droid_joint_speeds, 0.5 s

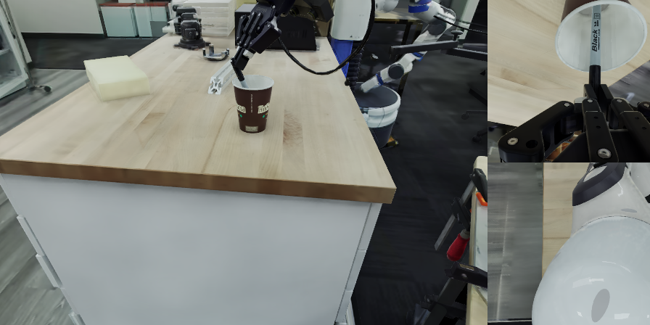R joints -2 8 4 -121 46 139 -89, 630 100 152, 28 48 -83, -85 52 1, 10. Camera 283 612 324, 46 -69 -56, -84 -55 0

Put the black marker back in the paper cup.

[-0.02, 0.01, 0.01, -0.03, 0.10, 0.03, -0.11, 0.52]
